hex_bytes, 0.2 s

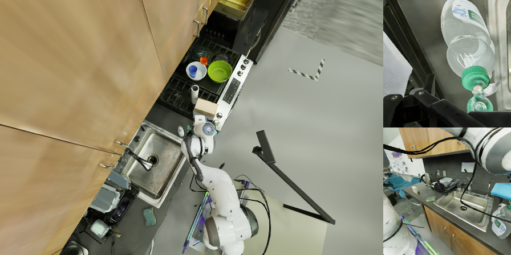R 0 1116 298, -25 94 24, -70 0 -71, 89. Camera 1466, 0 96 27, 100 0 0

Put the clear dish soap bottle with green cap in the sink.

8078018048087F880072C
